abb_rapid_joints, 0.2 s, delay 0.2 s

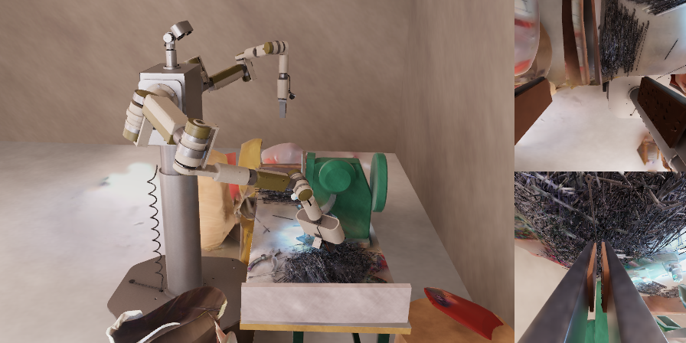R joints -20 39 -81 -82 -43 -35, 616 -360 94, 32 45 -84, -82 57 -1, 3. L joints -20 33 -112 -107 102 -57, 407 381 382, 0 1 -100, 0 -100 -1, 84. Camera 522 -1837 901, -10 93 -34, 99 11 0
T_ROB_R: MoveAbsJ [-20.2,38.9,-80.5,-81.6,-43.1,-35.1], vmax, fine, tool0;
T_ROB_R: g_MoveTo 3.4;
T_ROB_L: MoveAbsJ [-20.5,33.0,-112.2,-106.9,101.9,-57.1], vmax, fine, tool0;
T_ROB_L: g_MoveTo 84.0;

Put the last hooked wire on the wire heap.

T_ROB_R: MoveAbsJ [-20.8,40.4,-76.9,-79.5,-42.7,-38.2], vmax, fine, tool0;
T_ROB_R: g_MoveTo 0.0;
